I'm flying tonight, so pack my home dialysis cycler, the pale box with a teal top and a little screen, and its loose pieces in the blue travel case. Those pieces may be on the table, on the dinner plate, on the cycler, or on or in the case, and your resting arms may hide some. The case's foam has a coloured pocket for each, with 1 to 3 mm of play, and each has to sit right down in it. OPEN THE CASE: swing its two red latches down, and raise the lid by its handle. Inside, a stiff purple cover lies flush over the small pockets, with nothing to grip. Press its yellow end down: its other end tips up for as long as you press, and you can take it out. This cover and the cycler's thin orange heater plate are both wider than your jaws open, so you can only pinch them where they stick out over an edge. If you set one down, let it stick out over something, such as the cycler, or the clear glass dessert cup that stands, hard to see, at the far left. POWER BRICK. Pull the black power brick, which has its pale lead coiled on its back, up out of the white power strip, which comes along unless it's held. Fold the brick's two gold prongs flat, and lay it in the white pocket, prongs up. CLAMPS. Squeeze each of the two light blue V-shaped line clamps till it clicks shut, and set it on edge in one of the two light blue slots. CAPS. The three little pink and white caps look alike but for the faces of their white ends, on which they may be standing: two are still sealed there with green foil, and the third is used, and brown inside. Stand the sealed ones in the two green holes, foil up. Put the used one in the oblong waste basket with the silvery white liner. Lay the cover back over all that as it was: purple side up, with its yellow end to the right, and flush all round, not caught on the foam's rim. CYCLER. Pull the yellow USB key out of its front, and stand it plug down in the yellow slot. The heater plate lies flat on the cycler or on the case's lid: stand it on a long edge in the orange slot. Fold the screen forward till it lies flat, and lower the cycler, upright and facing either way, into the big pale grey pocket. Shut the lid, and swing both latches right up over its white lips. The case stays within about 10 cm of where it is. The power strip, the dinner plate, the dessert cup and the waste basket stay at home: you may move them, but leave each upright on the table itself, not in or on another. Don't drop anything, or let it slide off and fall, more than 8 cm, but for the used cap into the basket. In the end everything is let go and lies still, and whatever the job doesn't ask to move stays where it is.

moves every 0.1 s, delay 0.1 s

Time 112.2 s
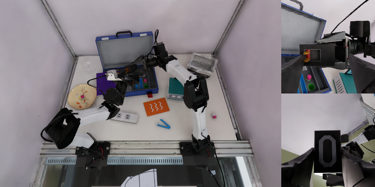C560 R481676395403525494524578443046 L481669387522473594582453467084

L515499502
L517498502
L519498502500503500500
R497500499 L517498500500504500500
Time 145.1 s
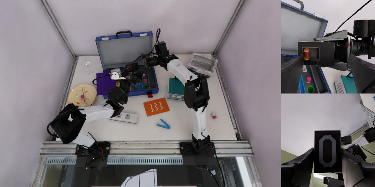C560 R482676397403526497523579443046 L484670390518474595583453471085

R496500494 L509496497501505499500
R496500494 L509497497501505499500
R496501493 L509497497501505499500
R496501493 L509497497501505499500
R496501493 L509497497501505499500
R496501493 L509497497501505499500
R496501493 L509497497501505499500
R496501493 L505495492501505499500
R496501493 L501493487501505499500
R496501494 L498491483501505499500
R496501494 L495490478501505499500
R497502496 L488493482502506497500
R499504500 L482497488504508496500
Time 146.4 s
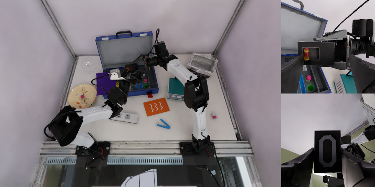C560 R481675395403524493523579444046 L483669388519475595583453470085

R502505504 L480500495505510494500
R504505507499503499490 L482501498505512493500
R505504507499503499490 L481503499504509493500
R505504506 L485505498502506496500
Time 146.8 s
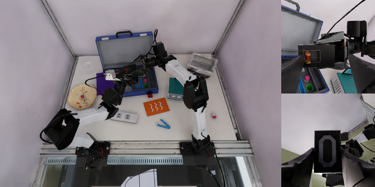C560 R479675393403524492524579444046 L480668387527470592578451461085

R505503505 L485508497501504497500
R505503505 L483509499500502497500
R505503504 L481511500500502497500
R505502504 L479511501500501497500
